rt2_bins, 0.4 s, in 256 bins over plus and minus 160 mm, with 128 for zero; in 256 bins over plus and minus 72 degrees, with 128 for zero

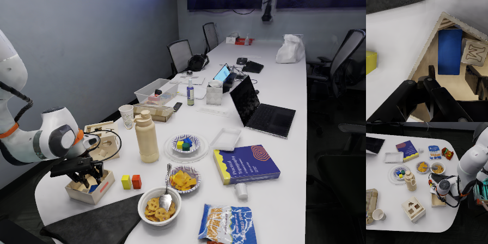R 379 187 44, 2 -13 -99, -55 83 -12, 45. Camera 36 -407 677, 76 38 -53, 42 -91 -4

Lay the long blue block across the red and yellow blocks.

0 128 128 127 128 128 128 240
